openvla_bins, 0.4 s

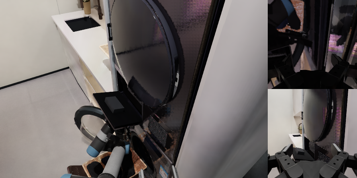R 69 242 547, -11 -73 68, 99 -8 7, 85. L -77 134 1101, 57 -82 10, 48 43 76, 85. Camera 1735, -1 -75 -66

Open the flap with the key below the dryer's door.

128 128 128 128 128 128 255 128 130 130 131 132 123 255
